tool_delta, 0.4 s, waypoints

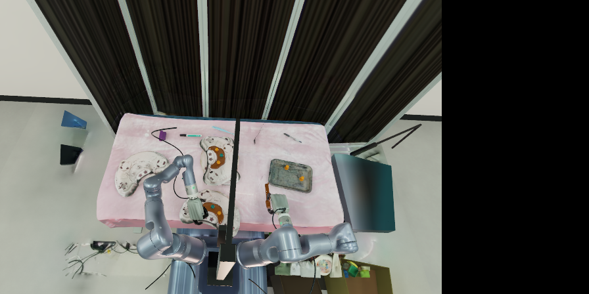R 285 1281 408, -51 85 15, -5 -20 98, 41, tips -22 91 124, -37 127 140, -40 79 98, -50 82 79, -68 78 74. L -60 1290 370, 37 91 20, -9 25 -96, 97, tips -8 65 138, 4 153 140, 15 78 86, 28 81 72, 46 79 68. Camera 1382, 2 86 51, 100 -3 0

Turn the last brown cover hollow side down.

R510504504491528516481t500500500i500500500 L496502508501502504506t500501500i500499500m500500500r500500500
